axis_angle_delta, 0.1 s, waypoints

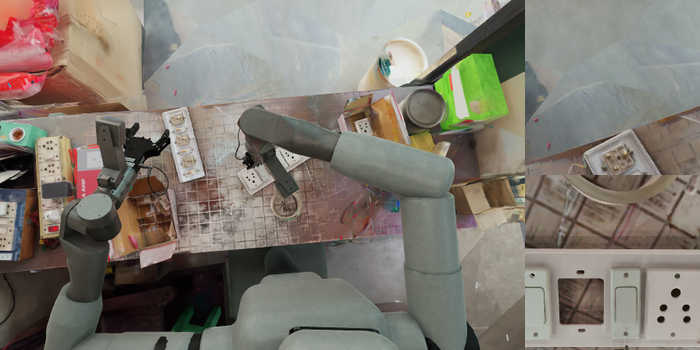R 386 67 66, -13 2 -99, -48 87 8, 3. L 467 330 195, 78 -23 -58, -28 -96 0, 70. Camera 266 72 927, 10 -2 -100, -7 -100 1

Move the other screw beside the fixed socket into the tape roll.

right position: -2.3 -1.3 1.2; rotation: 0.68 0.60 0.42 0.7; gripper: 0.0
